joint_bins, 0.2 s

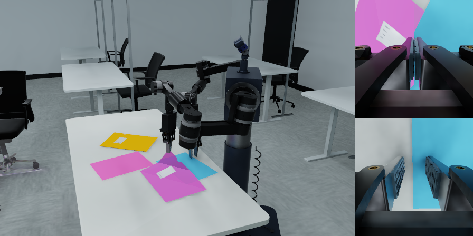R joints -12 105 -66 78 89 -53, 306 42 23, 0 -1 -100, 71 70 0, 28. L joints -8 57 -92 86 -97 138, 420 208 124, 2 7 -100, -30 -95 -7, 0. Torso joints 162. Base. Head 0 36. Camera 110 1694 860, 16 -93 -34, -98 -17 0

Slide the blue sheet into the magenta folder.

127 129 129 127 128 128 91 128 128 128 128 128 128 0 128 128 128 128 128 128
